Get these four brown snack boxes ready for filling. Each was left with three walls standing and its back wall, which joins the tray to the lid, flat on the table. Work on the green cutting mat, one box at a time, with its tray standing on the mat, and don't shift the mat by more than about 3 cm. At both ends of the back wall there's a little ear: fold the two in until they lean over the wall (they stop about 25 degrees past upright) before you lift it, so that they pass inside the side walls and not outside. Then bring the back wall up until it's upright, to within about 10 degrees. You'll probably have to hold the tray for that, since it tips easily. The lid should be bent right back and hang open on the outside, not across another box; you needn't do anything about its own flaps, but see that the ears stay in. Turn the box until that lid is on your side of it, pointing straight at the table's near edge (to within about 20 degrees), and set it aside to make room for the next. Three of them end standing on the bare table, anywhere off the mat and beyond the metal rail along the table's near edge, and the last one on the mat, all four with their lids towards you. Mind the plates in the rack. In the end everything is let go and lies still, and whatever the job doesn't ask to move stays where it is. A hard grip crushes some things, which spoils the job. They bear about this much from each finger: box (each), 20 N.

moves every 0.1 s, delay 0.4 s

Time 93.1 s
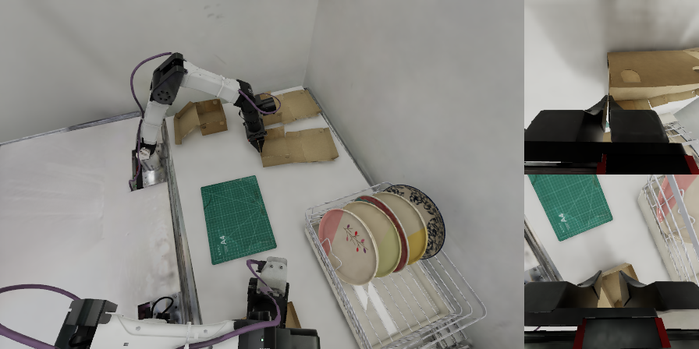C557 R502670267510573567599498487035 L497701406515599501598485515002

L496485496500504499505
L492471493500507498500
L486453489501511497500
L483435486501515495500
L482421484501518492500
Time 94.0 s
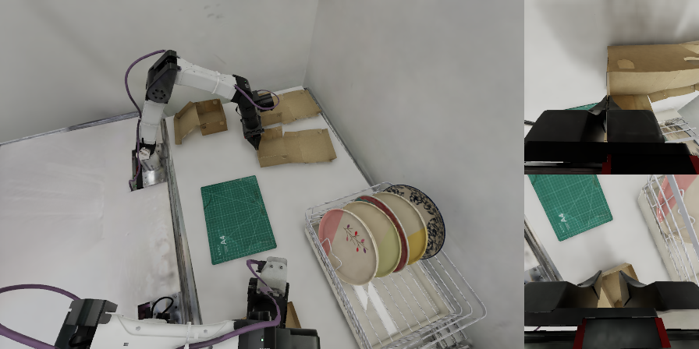C557 R502670267510573567599498487035 L492691405516599500598484509001

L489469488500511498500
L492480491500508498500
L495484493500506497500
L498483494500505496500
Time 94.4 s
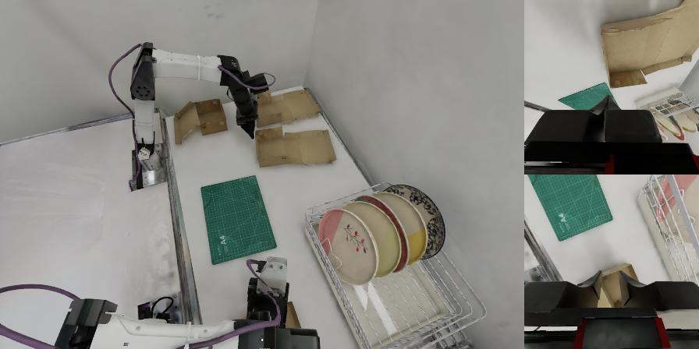C557 R502670267510573567599498487035 L490673402522598498597478496000

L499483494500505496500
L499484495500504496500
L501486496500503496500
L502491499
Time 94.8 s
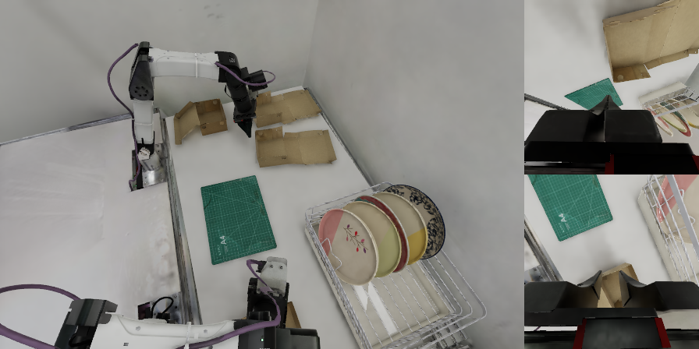C557 R502670267510573567599498487035 L488672401520598497598480493000

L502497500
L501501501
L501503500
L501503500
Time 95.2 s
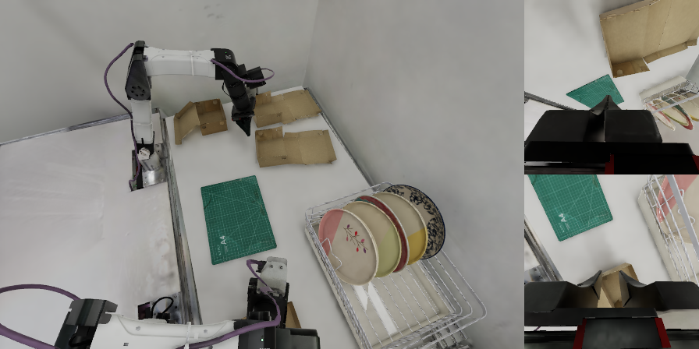C557 R502670267510573567599498487035 L487668399523597496597476490000

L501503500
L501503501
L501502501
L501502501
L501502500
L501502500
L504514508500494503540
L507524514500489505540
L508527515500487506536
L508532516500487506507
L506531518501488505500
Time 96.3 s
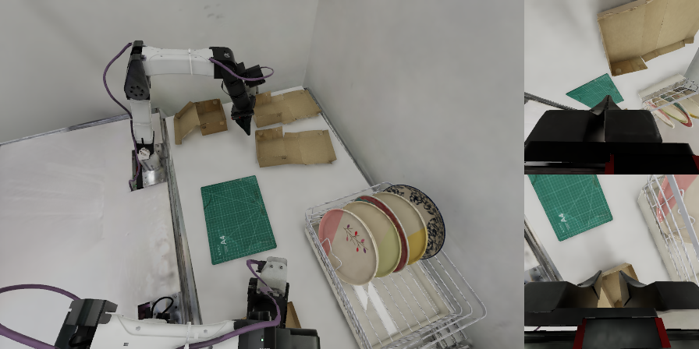C557 R502670267510573567599498487035 L487667399524597496596476489008

L505528518501489504500
L502528517501490505500
L501527516501491505500
L499526514501492505500
